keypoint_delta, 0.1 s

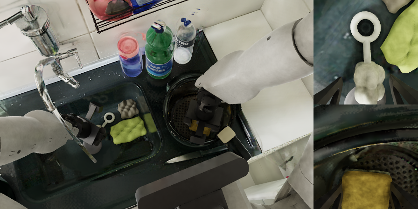R 145 966 253, -1 97 -23, -95 6 30, 64. L -222 1103 266, 31 94 14, 85 -20 -49, 67. Camera 1125, 0 95 32, 100 0 0

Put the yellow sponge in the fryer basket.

R500500500496500501504500499 L504498503506499498499501504
